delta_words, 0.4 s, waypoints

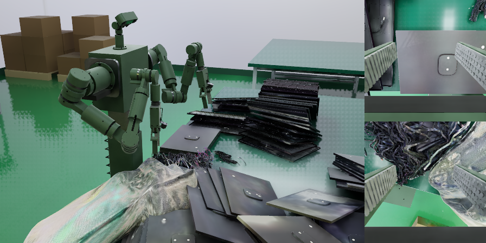R -121 714 1583, -1 100 -1, -3 -1 -100, 79. L 150 658 2065, 20 98 -7, -34 0 -94, 82. Camera 871, 0 34 94, 100 0 0

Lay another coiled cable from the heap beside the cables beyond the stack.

R down 3 away 1 tipnear 2 ccw 1 tipleft 1 close 11 L right 0 open 3
